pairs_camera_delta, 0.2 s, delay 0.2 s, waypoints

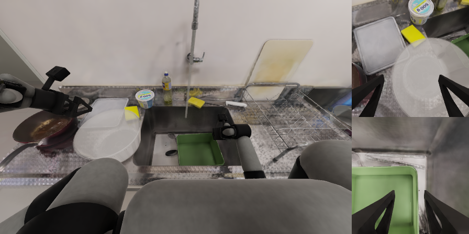R 253 107 724, -6 20 98, 100 -2 7, 49. L -362 -40 447, 23 10 97, 94 25 -24, 89. Base. Camera 533, 0 -70 -72

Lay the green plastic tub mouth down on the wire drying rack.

R: position x=+1 y=+12 z=+10 rotation rx=-1.3 ry=+0.3 rz=+0.5 grip=+1 | L: position x=+1 y=-1 z=+0 rotation rx=+0.2 ry=-0.1 rz=-0.1 | base forward=+0 left=+0 turn_left=+0.0
